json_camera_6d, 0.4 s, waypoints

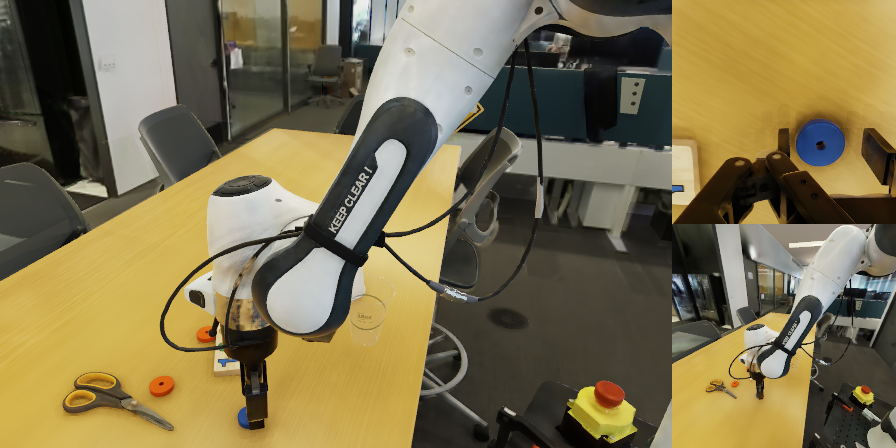R -117 267 671, -2 90 43, 24 42 -88, 55. Camera 555, 3 -90 -43
{"arm": {"position": [-0.117, 0.267, 0.671], "rotation": [0.969, -0.086, 0.230, 0.245, 0.417, -0.875], "gripper": 0.055}}

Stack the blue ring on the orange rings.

{"arm": {"position": [-0.124, 0.274, 0.675], "rotation": [0.969, -0.081, 0.235, 0.247, 0.415, -0.875], "gripper": 0.056}}
